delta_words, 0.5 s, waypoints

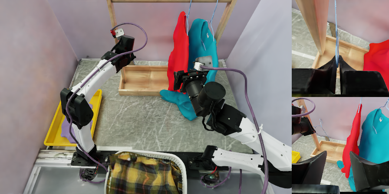R 137 459 426, -20 -7 98, 98 0 20, 60. L -111 593 684, -10 43 90, 94 -25 23, 3. Camera 884, -2 83 56, 100 2 0

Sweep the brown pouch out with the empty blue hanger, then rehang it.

R right 0 tipaway 0 open 1 L right 9 down 9 near 3 tipnear 2 tipleft 2 close 3
